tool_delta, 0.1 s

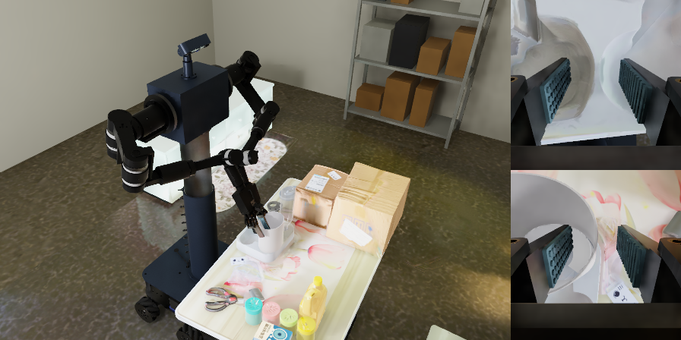R 34 1234 1367, 44 87 -24, -48 0 -88, 41. L 16 1360 1527, 28 94 -20, -59 1 -81, 45. Camera 1400, 0 56 83, 100 0 0

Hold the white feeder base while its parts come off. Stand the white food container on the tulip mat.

R500500500500500499489 L500500500500500500489
